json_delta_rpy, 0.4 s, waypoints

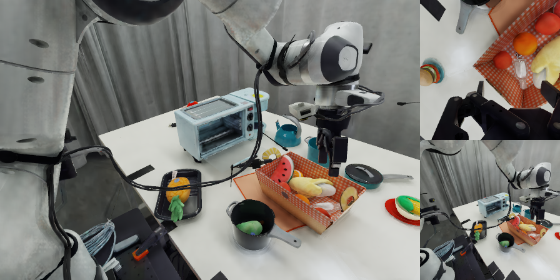R 608 -137 178, -20 -18 -96, 71 66 -27, 88. Camera 111 -339 557, 48 72 -50, 80 -59 -9

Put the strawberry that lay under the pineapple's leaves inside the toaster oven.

{"arm": {"position": {"x": -22.2, "y": -20.9, "z": -121.3}, "rotation": {"roll": 0.0, "pitch": -0.3, "yaw": 0.3}, "grip": 0.65}}
